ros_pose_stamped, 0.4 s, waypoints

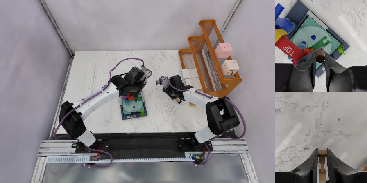R 331 -193 44, 53 19 -83, 67 -69 27, 15. L 274 29 181, 45 -37 -82, -64 -76 -1, 14. Camera -167 28 953, 50 0 -87, -1 -100 -1
right_pose: {position: {x: 0.3315, y: -0.1932, z: 0.0439}, orientation: {x: 0.873, y: 0.390, z: 0.292, w: 0.024}}
right_gripper: {position: 0.0148}
left_pose: {position: {x: 0.2742, y: 0.0292, z: 0.1807}, orientation: {x: 0.894, y: -0.329, z: 0.287, w: 0.099}}
left_gripper: {position: 0.0139}

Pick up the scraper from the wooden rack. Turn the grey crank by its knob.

right_pose: {position: {x: 0.3304, y: -0.1913, z: 0.0318}, orientation: {x: 0.869, y: 0.384, z: 0.312, w: 0.026}}
right_gripper: {position: 0.0000}
left_pose: {position: {x: 0.2549, y: 0.0371, z: 0.1818}, orientation: {x: 0.896, y: -0.327, z: 0.282, w: 0.104}}
left_gripper: {position: 0.0000}
